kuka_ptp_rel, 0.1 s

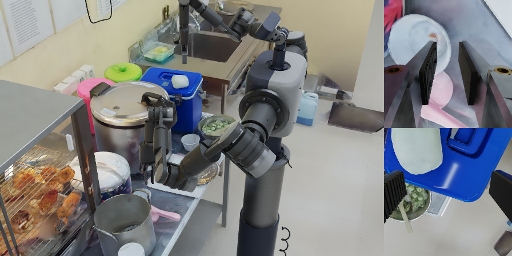R joints -13 56 56 -74 48 130 -10, 567 -468 428, 7 -14 -99, 43 -89 15, 72. L joints -127 -100 152 -75 -24 106 -18, 490 127 106, 2 13 -99, -72 -69 -10, 21. Camera -258 1454 1426, 31 -76 -56, -93 -38 0

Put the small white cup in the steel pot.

R: GRIP(74.5)
L: PTP_REL {A1 1.13, A2 0.66, A3 -0.03, A4 -0.64, A5 0.55, A6 -0.71, A7 -0.36}
L: GRIP(22.4)
